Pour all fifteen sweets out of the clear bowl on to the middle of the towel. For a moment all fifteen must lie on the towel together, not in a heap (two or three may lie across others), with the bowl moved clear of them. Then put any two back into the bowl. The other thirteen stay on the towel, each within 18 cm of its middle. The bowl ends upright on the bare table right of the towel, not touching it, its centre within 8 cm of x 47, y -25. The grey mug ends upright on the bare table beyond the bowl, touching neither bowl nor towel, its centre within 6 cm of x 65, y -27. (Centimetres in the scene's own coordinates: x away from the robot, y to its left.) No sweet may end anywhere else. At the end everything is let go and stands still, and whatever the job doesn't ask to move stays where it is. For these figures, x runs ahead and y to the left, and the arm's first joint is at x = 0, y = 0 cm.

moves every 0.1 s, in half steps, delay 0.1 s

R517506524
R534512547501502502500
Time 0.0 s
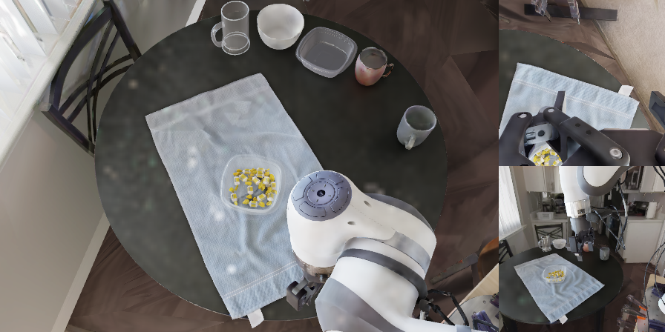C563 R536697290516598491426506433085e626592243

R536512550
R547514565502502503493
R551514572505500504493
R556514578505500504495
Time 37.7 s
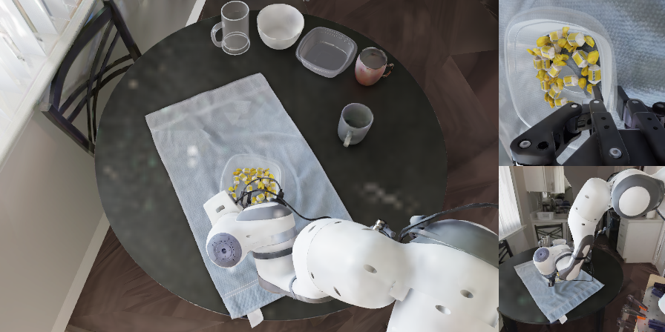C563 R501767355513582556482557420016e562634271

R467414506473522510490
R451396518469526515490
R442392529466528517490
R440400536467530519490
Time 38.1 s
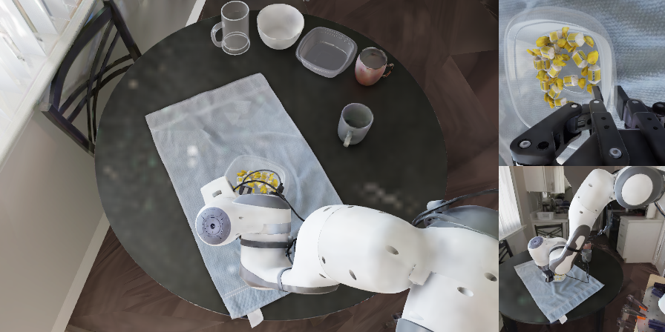C563 R499759353517589542468545417016e566630275

R439412539467530519490
R439424539468530521490
R444434545469530522490
R447440550471530525490
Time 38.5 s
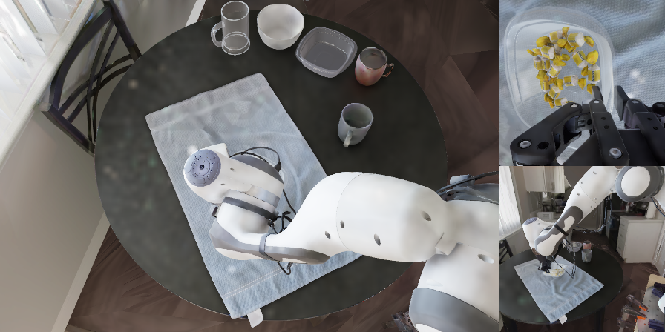C563 R494747354515597521448526418016e571627282

R452450559473532527490
R455456564474532529490
R460462568475532530490
R464464570476532532490
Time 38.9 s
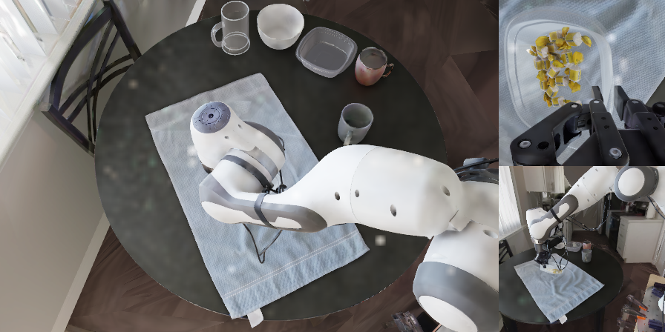C563 R490739359503600501430503429016e575629289

R470466571477534534490
R478466572478534535490
R484466573481534536490
R490468576484534536490
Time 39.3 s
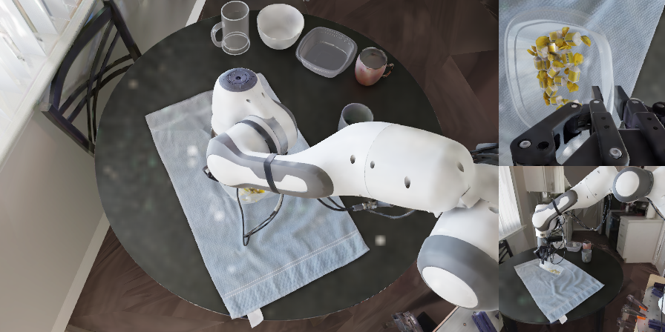C563 R488736363489599489419485443016e579630295

R494470578486534539490
R500472579489536540490
R512478575490536541490
R522480572493534542490
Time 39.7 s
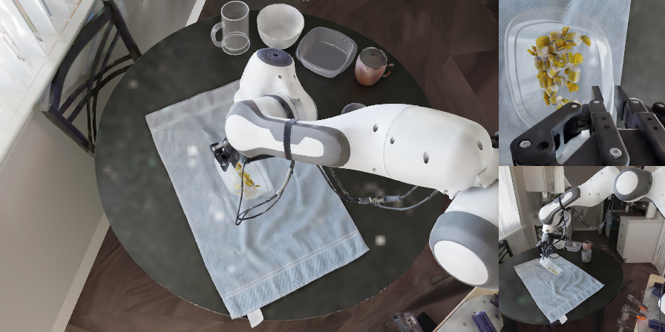C563 R489733371467592481415462465016e586630301

R537476565493528545490
R550468560494522546490
R564460552495514548490
R574456548496510550490
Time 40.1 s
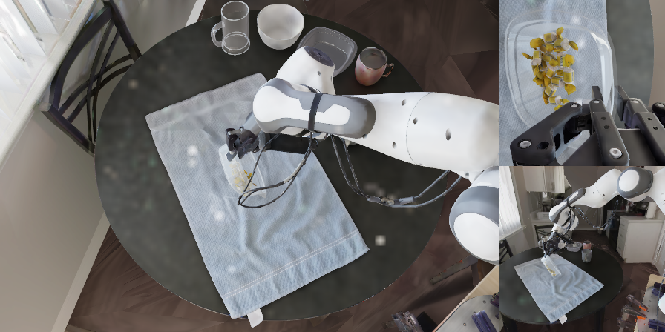C563 R493733377444580478422440480016e595629307

R570456543498506546490
R564460538500504542490
R548466529500502534490
R535468524501502529490
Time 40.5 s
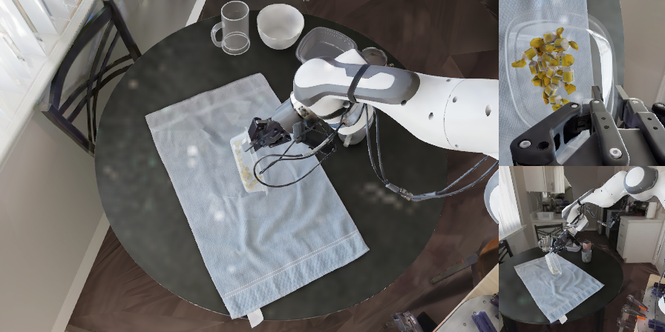C563 R502729380427564477437424486016e606627311

R512474521501502526490
R494478519503502525490
R480484517504502522490
R471490518502502520490
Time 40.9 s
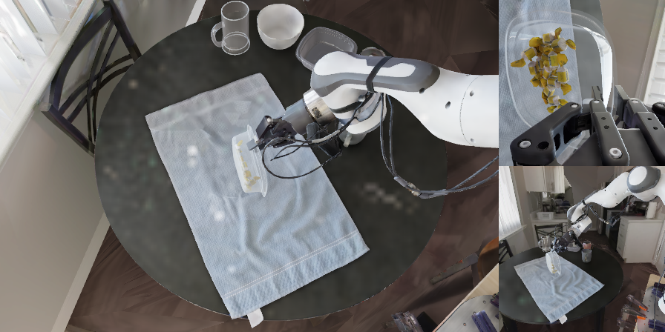C563 R502727379420555475446416488016e610627313

R468492521503502518490
R466492524503502518490
R465492530503502518490
R461490535504504519490
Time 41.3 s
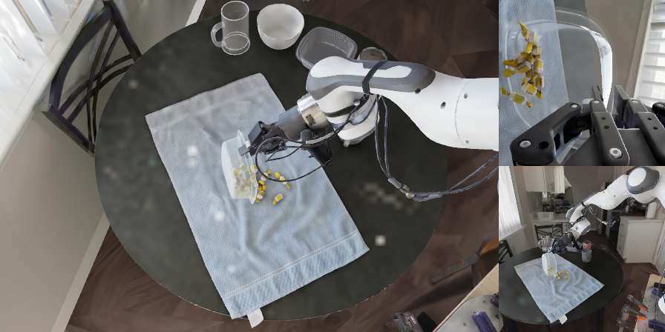C563 R497727375417549473452413489016e610629314

R461492538502504520490
R459492539502504520490
R460494541502504520490
R463494541504506519490
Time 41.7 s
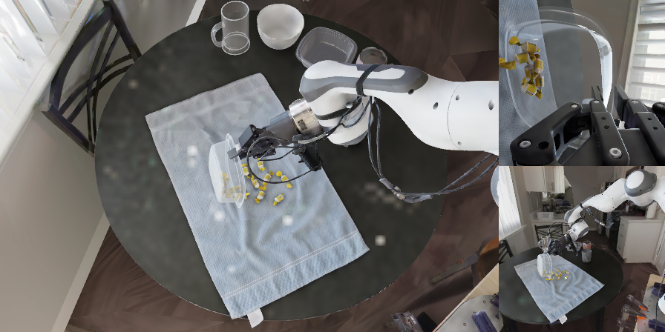C563 R490727373414543472458410491016e609633316

R473494544504506516490
R478494545504506516490
R484494546504506516490
R487494547505504514490
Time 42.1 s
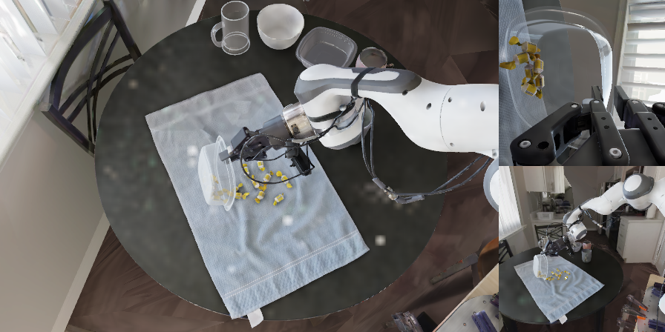C563 R485727372411537472464407493016e608636317

R494496546502504520490
R498498548501506526490
R507500551499506530490
R517504554498506531490
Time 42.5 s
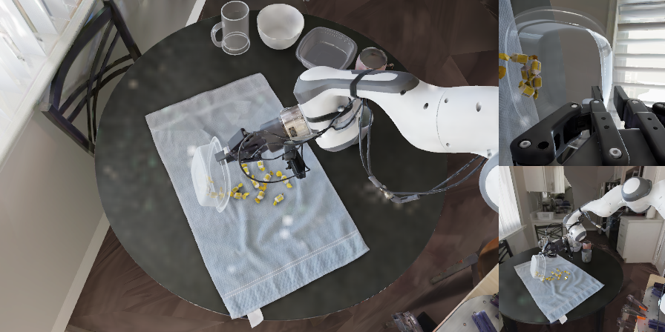C563 R483727371409530471471405495016e609640319

R520502555500506527490
R515500556504506519490
R510496552507506513490
R505492548506506508490
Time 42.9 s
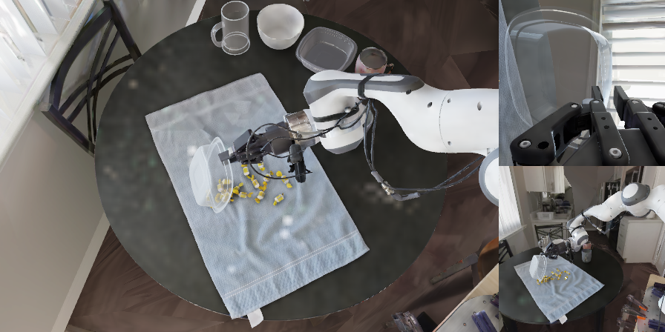C563 R485728372406519471481402498016e612645322

R503492545506506505490
R504494544506506505490
R505498538505506504490
R507502527
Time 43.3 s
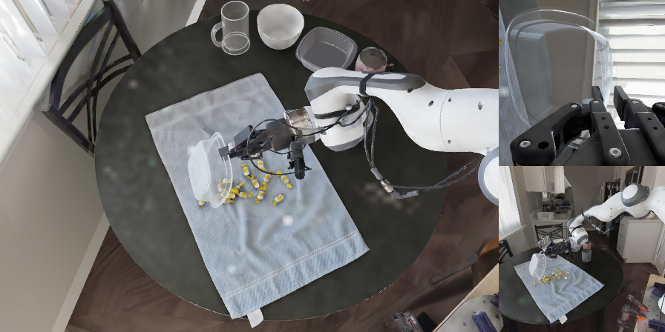C563 R485727375406518472483402496016e612646323

R505506514
R501504504
hold
R497498495
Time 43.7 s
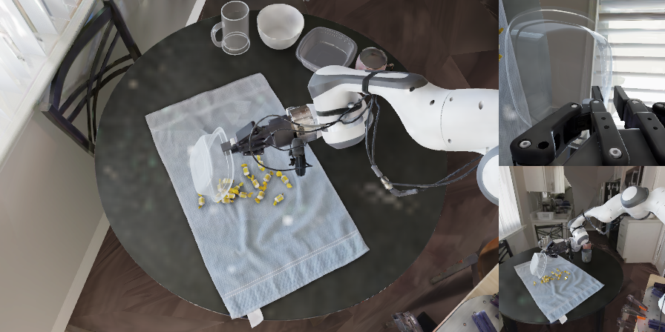C563 R486728378405517474484401496016e613648324

R499498496
hold
hold
hold
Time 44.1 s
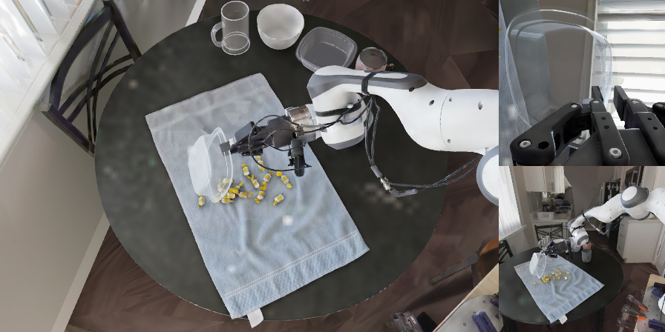C563 R485727378405517474484401496016e613646323

R513490491504500485490
R523482484507500475490
R539470472510498459490
R552462460513498446490
R567466452513498436490
R579474448515500432490
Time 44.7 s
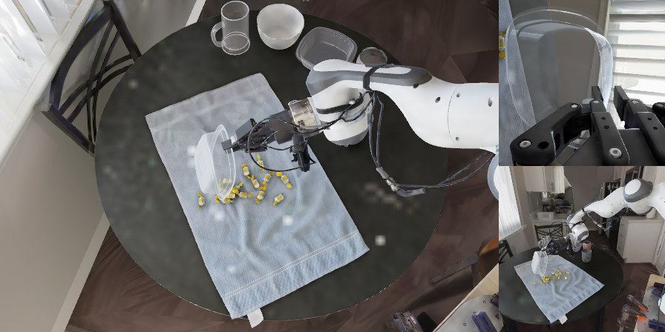C563 R487723377408529475472404491016e613639319

R588490447516500430490
R595502447515502432490
R602512449515502432490
R604518453515504435490
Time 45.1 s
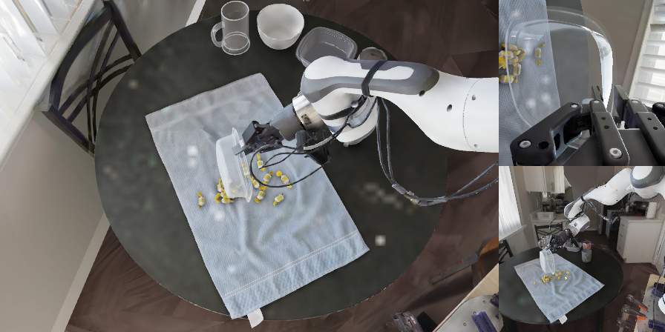C563 R497721371423559477443419482016e610621307

R606522456515504435490
R607522457516506437490
R610524461517506438490
R610522465518506440490
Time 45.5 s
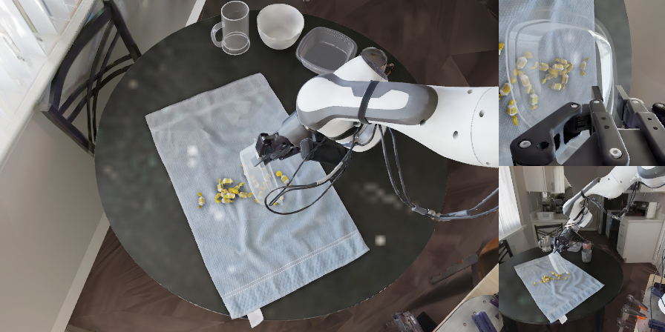C563 R508724366441578481425438478016e607613298

R613524468518506440490
R615526472518506443490
R588516479514506458490
R586518483514506461490
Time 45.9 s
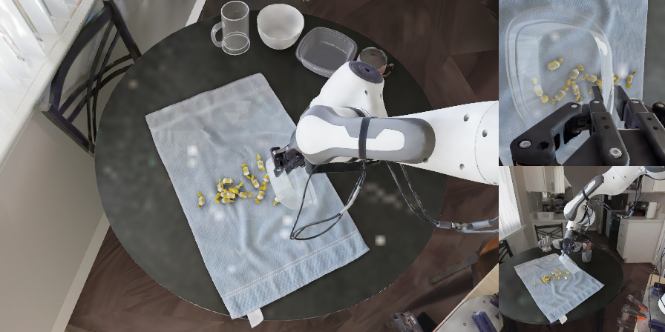C563 R522729362465593487411463474016e605608290

R591522486515506460490
R583518489514504465490
R585522488515504462490
R591522489516504461490
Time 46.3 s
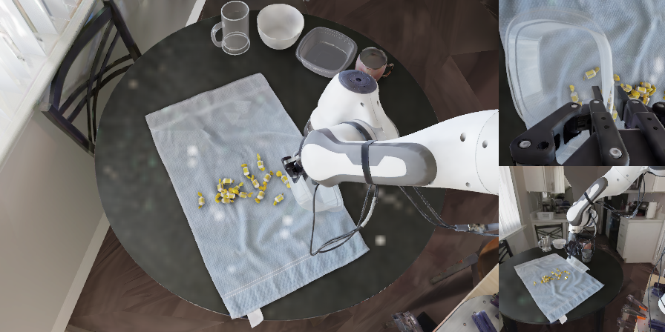C563 R533734361483598493406481472016e604606287

R582520491514504465490
R584522494514504465490
R589526498513504463490
R589526500513504463490
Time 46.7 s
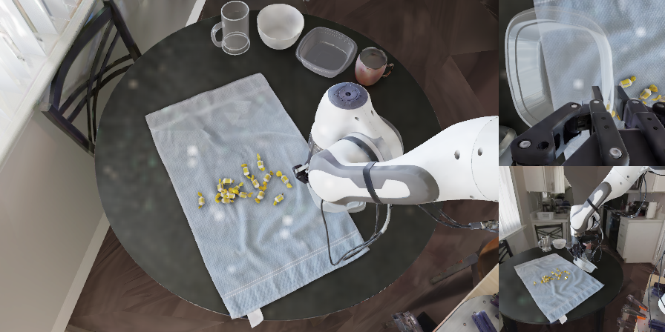C563 R544739361500600499404500472016e603606285

R591530504512504465490
R591536511510502466490
R592542515512502465490
R571534513507502473490
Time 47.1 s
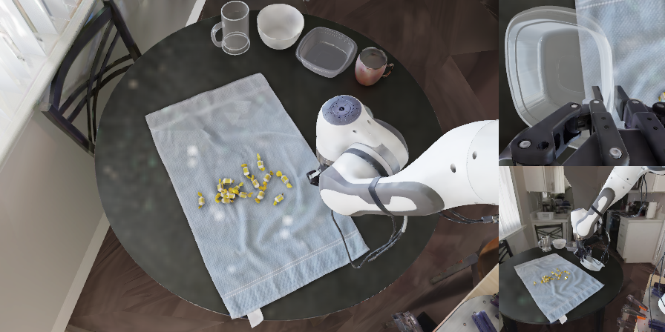C563 R557743362517599504405517473016e602606285

R567536518507504473490
R570538521509502471490
R578542530509502469490
R560534526509502474490
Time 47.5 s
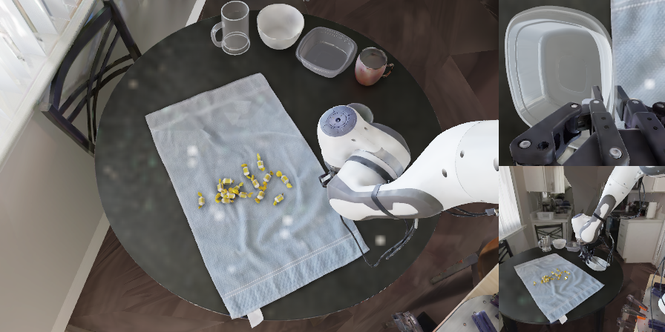C563 R569750365530595508409531473016e599609288

R561536530509502474490
R564536535510502473490
R567538538511502470490
R555530532509502474490
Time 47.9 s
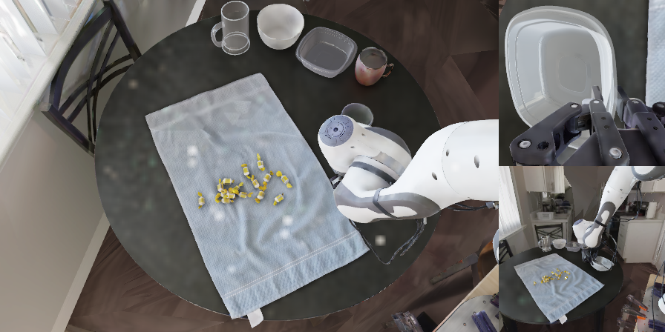C563 R577755368539592510412540474016e596612290

R544530530508502477490
R536526526509502479490
R532524524510502480490
R525518521507500483490
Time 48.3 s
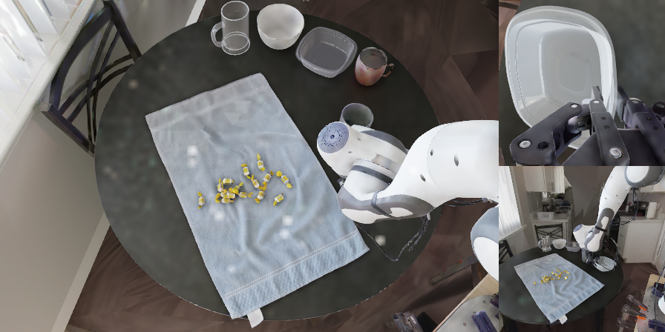C563 R584761370547588511416548476016e593616293

R517518517507500485490
R512516516506500488490
R508514514506500488490
R507514513506500488490
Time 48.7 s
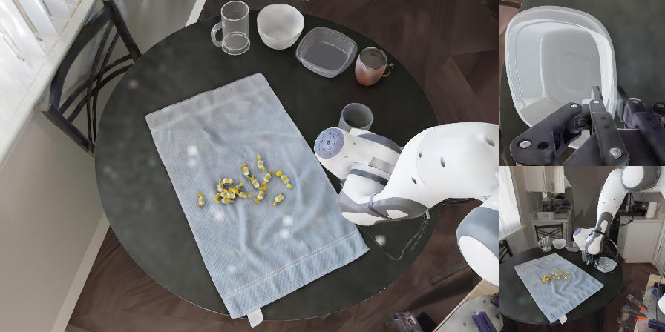C563 R586764371551585512418552476016e590619295

R507514513506500488490
R507518513507502490490
R507516513506502491490
R508514511504500492490
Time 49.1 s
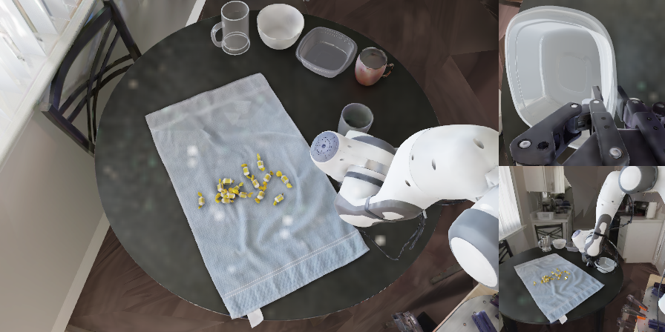C563 R586766372553584513419554477016e589621295

R507512510505500494490
R507510510505500494490
R507510510504500495490
R506508508504500495490
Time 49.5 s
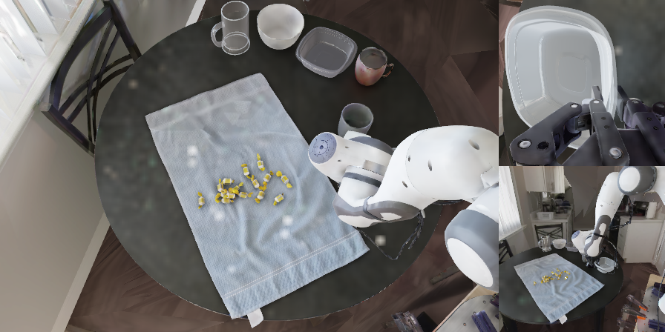C563 R586766372554583513420555477016e588622296

R506508508
R503504505503500498526
R501500502502500499526
R501500502502500499526
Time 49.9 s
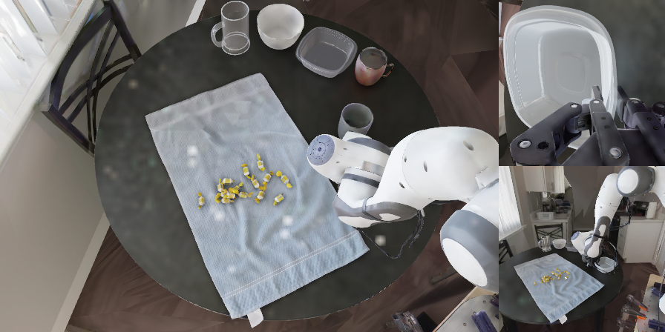C563 R587767373555582514421557478024e587623296

R500498503500500500518
R497494502501500502509
R496494501
R497494500
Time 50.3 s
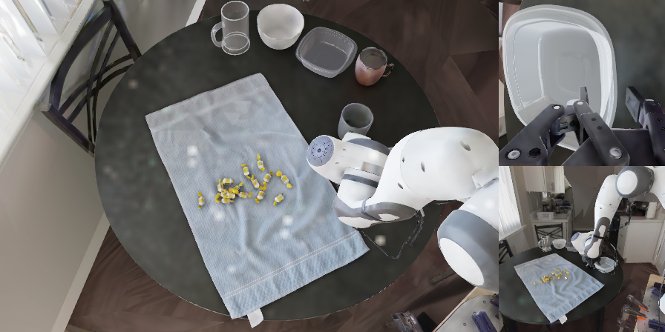C563 R587768373556582515421558478043e587624297

R499494498
R500494497
R500494497
R500494497
R499496496
R499496496
R501498494
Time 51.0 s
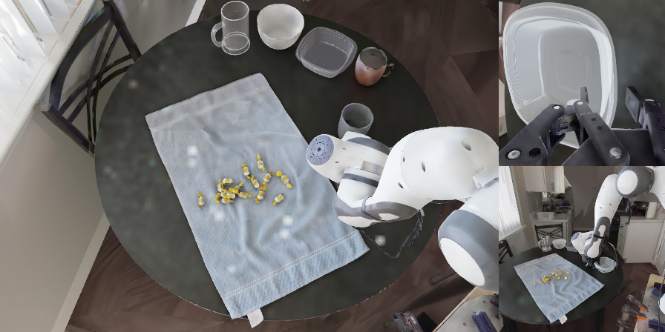C563 R587767374555582515421557478043e587623296

R501498494
R503500493
R501500494
R501502494
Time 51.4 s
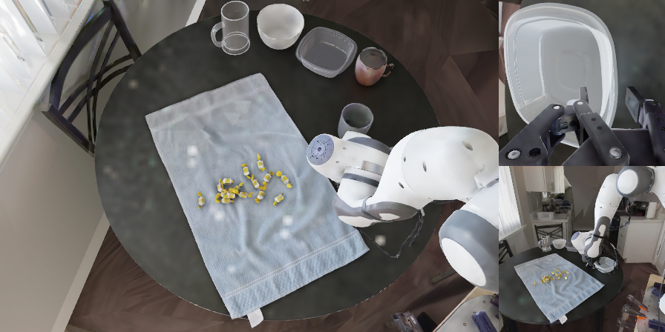C563 R587767373555582515421557478043e587623296

R500500497
hold
hold
hold
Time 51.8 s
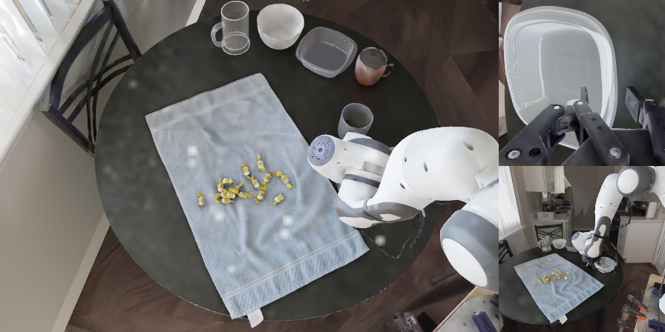C563 R587767373555582515421557478043e587622296

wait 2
R482474496
R464448491
R439436490496496505500
R424432483493494510500
R428442482489494513500
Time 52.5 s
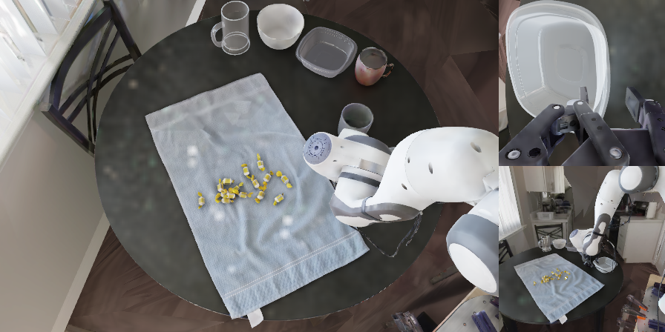C563 R579760373552584517419555477043e589619293

R425462488482490520500
R421482493478486528500
R443496496482488523500
R437504508481486526500
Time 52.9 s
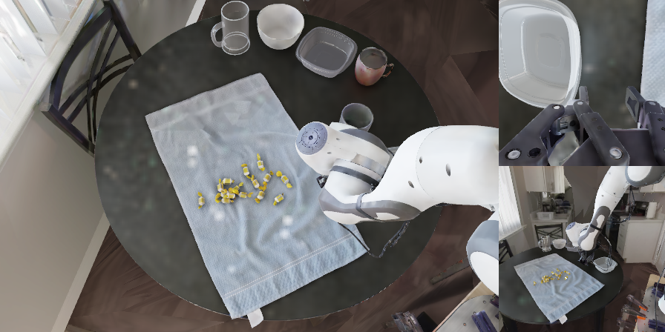C563 R568755371541590515415544469043e591616291

R424512515481484528500
R427512515483486527500
R419520521484486526500
R411528524484486526500
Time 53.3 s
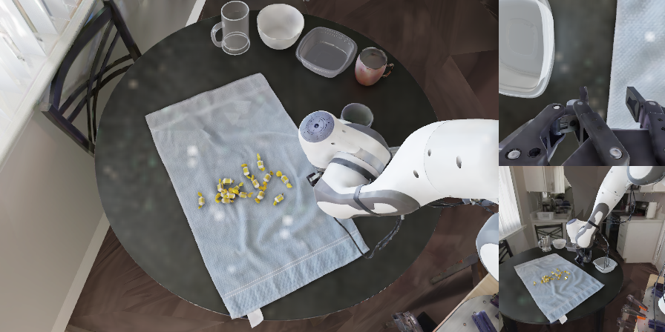C563 R560755371530595512413532462043e594615293

R405538529484486529500
R400550535484486526500
R400558539484488526500
R403560540485488523500
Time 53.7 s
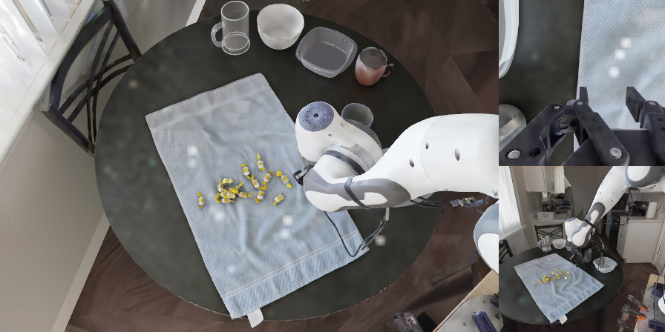C563 R548757373517598508413519454043e594618296

R422552536488492518500
R433548533490492517500
R439542531490494514500
R444538528490494514500
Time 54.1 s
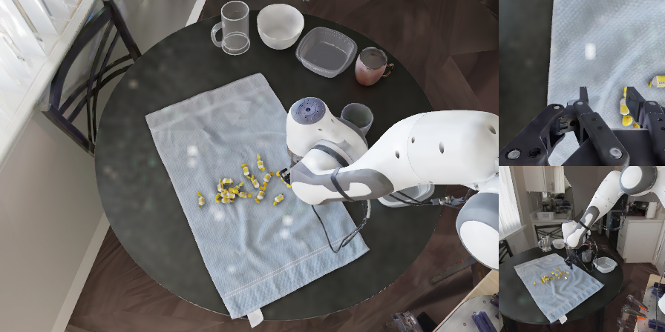C563 R539762376510599505414511450043e593624302

R448536527492496513500
R455534523491496511500
R461530521493496510500
R464528518493496510500
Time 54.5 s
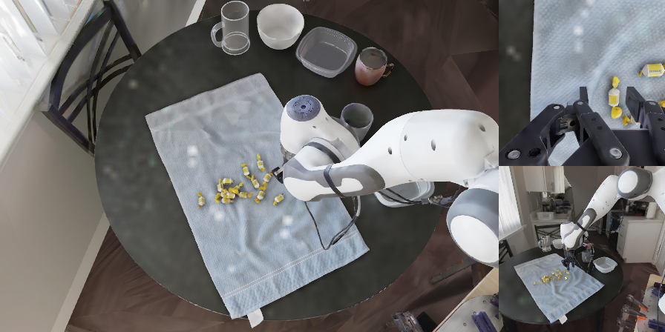C563 R533764378506600504415507448043e592628305

R467526519493498510500
R467526519491498509500
R468526518491498509500
R474524516493498507500
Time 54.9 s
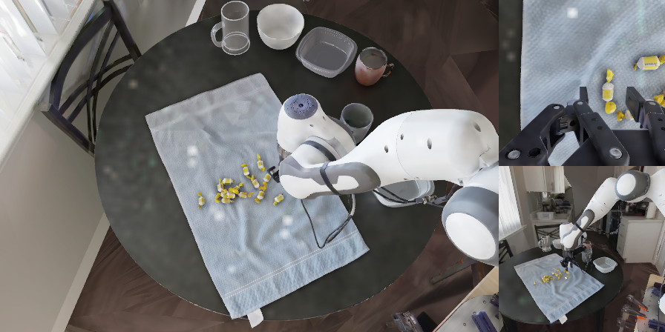C563 R530766379503600503415504447043e591631306

R481522511492498506500
R485520510492500506500
R487518509493500505500
R487516509493500505500
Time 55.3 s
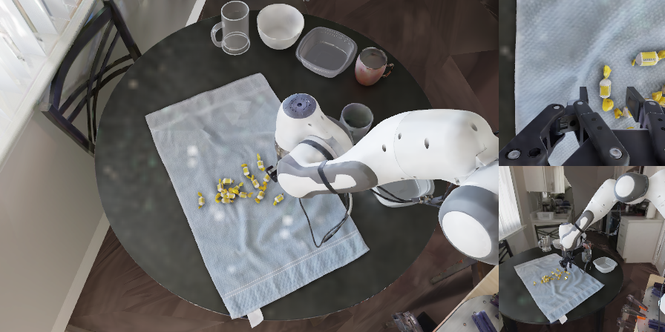C563 R529767379502600502416503447042e591632307

R487516507493500505500
R490514507493500505500
R495512506
R498506504
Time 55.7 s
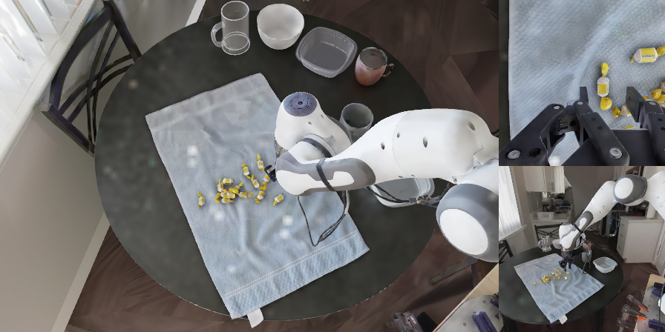C563 R527769380500600500416500446042e591634308

hold
R498496497
R499494496
R502496496
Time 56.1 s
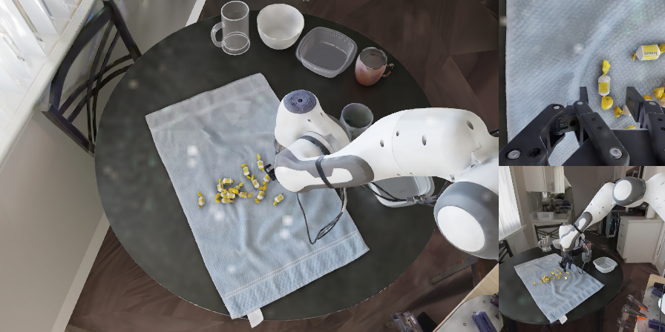C563 R527769381499600499416499446042e591636309

R503496498
R505496497
R505496497
R505496497
R505498497
R505498497
R505496497
R505498497
R505498497
R505498497
R503496498
hold
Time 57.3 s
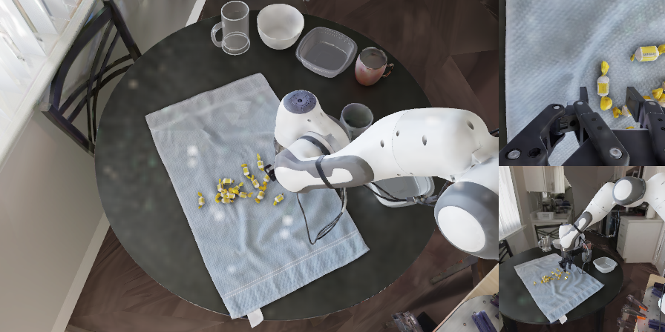C563 R527769380500600499416499446042e591635309

hold
hold
hold
hold
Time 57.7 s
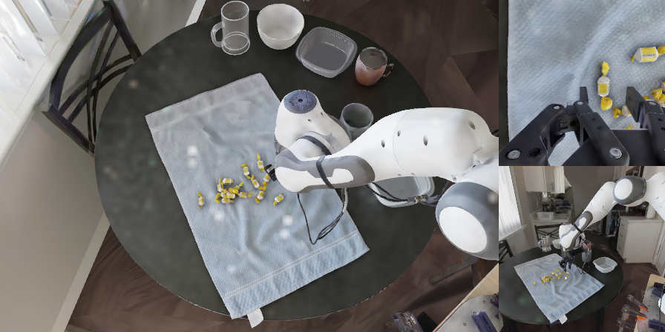C563 R527768380500600499416500446042e591635309

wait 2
R497510502500498500500
R497516502502496499500
R497526502
R496532505
R495530506
R493532510
R490532514
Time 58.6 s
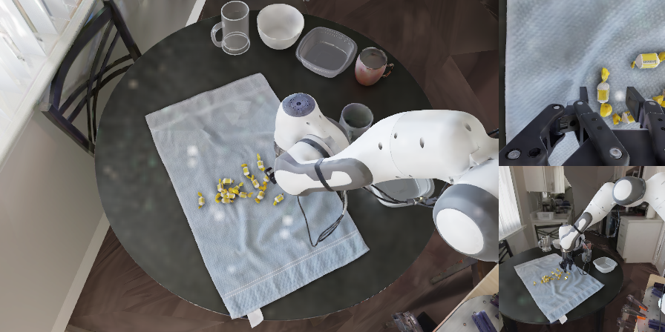C563 R528771379501600498416500446042e590635309

R490532517
R490530514
R492526513
R492522513
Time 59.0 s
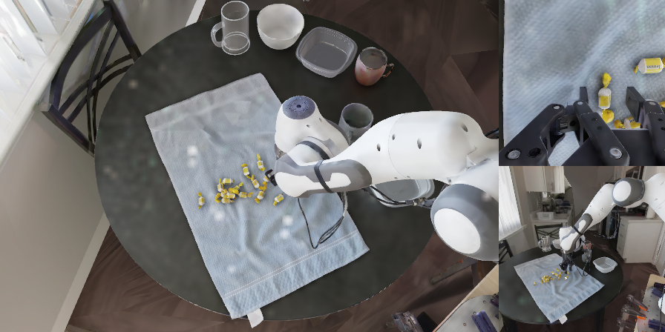C563 R528772378501600498416500446042e590636309

R490518514
R490516514
R489516513
R489516513
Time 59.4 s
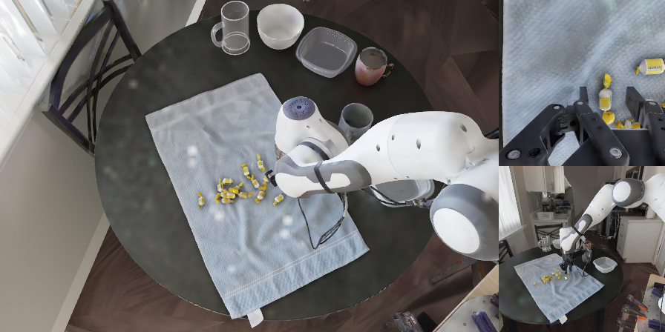C563 R528773378501600498416500446042e590637309

R491516511
R494512512501496502460
R495506511501498502460
R497502510500498500460
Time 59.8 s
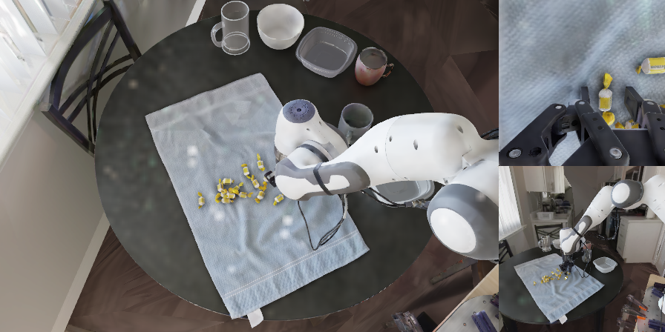C563 R528775379500600499416500445031e590638310

R497498507500498500470
R500498503500498500479
R502498499498500501487
R502498496497500500487
